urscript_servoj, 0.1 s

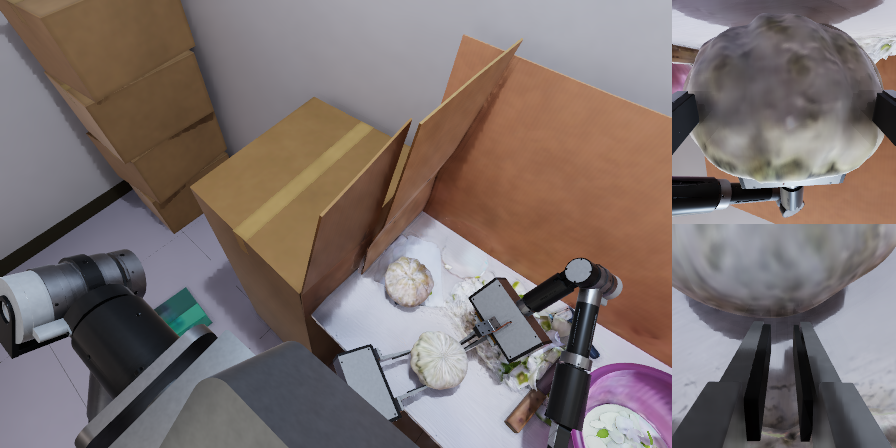R joints 147 -96 -106 -54 42 131 -114, 436 -100 61, -50 26 -83, 51 86 -4, 9. L joints -53 -95 157 -112 83 34 131, 310 -35 59, 83 -49 -25, 51 86 0, 71. Camera 72 -11 882, 44 36 -83, 64 -77 0
servoj([2.5722, -1.6676, -1.8452, -0.9371, 0.7405, 2.2947, -1.9928]) # right
rq_move(227) # right
servoj([-0.9262, -1.6543, 2.7464, -1.9622, 1.4564, 0.5942, 2.2865]) # left
rq_move(35) # left

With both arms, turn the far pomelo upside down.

servoj([2.5712, -1.6757, -1.8468, -0.9209, 0.7451, 2.3025, -1.9951]) # right
rq_move(226) # right
servoj([-0.9023, -1.6740, 2.7166, -1.9557, 1.4630, 0.5597, 2.2927]) # left
rq_move(44) # left
